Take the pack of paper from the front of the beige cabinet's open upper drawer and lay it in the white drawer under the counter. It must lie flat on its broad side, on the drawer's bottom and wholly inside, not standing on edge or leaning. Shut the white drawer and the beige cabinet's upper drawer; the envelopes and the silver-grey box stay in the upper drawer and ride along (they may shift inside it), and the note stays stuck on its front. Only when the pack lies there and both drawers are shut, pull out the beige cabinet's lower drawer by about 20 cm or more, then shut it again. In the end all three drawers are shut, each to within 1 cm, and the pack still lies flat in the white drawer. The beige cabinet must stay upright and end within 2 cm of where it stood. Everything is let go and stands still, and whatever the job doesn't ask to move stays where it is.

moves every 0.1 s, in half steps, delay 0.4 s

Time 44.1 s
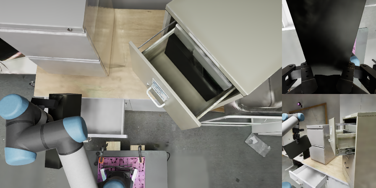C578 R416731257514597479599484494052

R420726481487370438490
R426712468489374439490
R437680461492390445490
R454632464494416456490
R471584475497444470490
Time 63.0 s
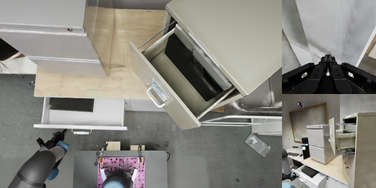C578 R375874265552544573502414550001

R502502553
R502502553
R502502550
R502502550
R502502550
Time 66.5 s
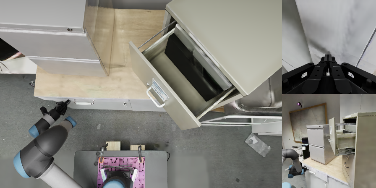C578 R376873314552544573502414550001

R502504513
R501504510
R501500503
R500496496
R499482478
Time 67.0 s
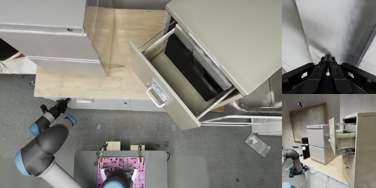C578 R376873317552544573502414550001

R499470460
R498444431
R498424405
R498434416
R500450436
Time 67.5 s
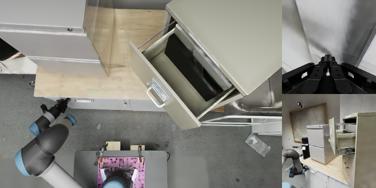C578 R376873317552544573502414550001

R500470462
R501484479
R500492488
R500496493
R499496497
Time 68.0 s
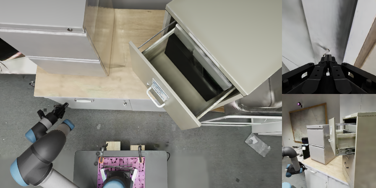C578 R376865307552544573502414550001

hold
hold
hold
hold
hold
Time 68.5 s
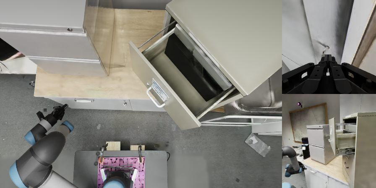C578 R376863304552544573502414550001

R513488501
R527472502502502501499
R556442501503506502499
R579418502506510501499
R602392502506514501499
R618376503506516501499
R628364502506518501499
R602394502505514503499
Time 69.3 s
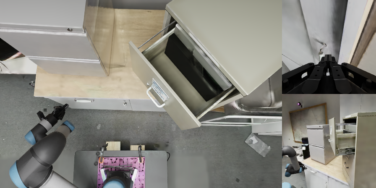C578 R379860305553543573502413550001

R605390501505514503499
R608388501505514503499
R618376500505516503499
R627366501505516503499
R600396501503514502499
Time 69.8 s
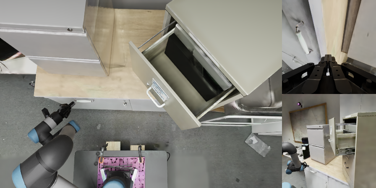C578 R395843305558542570507412547001

R603394500503514502499
R608392501504514500499
R618380500504516500499
R627368501506516501499
R602398499503514502499
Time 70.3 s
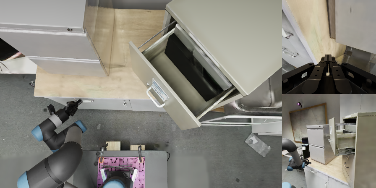C578 R411825305563541567511411544001

R604394499503514502499
R606392500503514502499
R618380500503516502499
R627368501505516503499
R600398498503512502499
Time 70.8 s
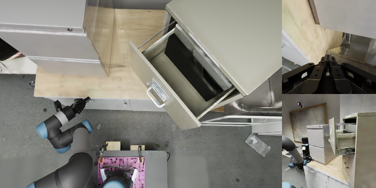C578 R427807306567539563515410540001

R602394499503514502499
R606392500503514502499
R616380499503516502499
R627368501506516501499
R599396500505512503499
